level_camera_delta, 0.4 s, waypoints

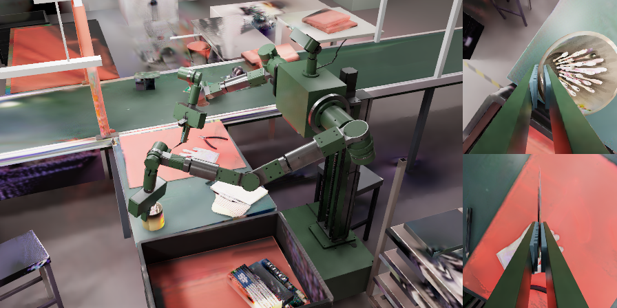R -212 1116 1746, -25 93 -28, -75 0 66, 3. L -320 1167 1292, -21 97 14, 54 -1 84, 7. Camera 1233, 0 56 83, 100 0 0

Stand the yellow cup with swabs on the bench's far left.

R552497410500493500497 L497503499500499501519
